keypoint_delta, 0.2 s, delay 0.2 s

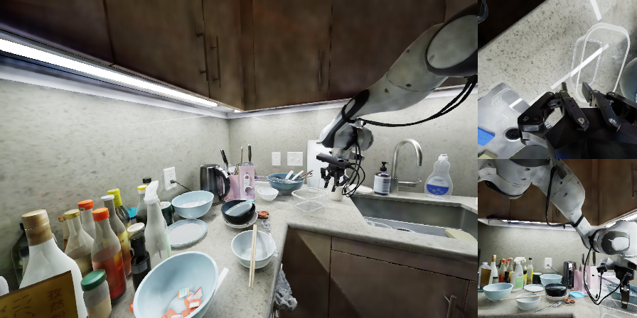R 457 285 745, -15 97 17, -50 -22 84, 35. Camera 572, -1 15 99, 100 5 0

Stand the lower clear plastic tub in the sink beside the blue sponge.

R468491498513501494515502506
